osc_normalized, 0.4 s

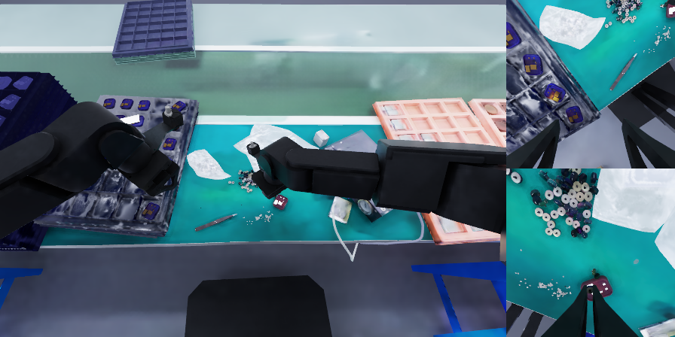R 471 -46 48, -1 0 -100, 54 -84 0, 5. L 444 196 202, 13 -11 -98, -64 -76 0, 63. Base. Camera 221 22 603, 50 -3 -87, -5 -100 1

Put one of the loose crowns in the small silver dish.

[-0.090, -0.234, 0.016, 0.014, -0.001, 0.225, 0.95, 0.000, 0.000, 0.000, 0.000, 0.000, 0.000, -0.26, 0.000, 0.000, 0.001]
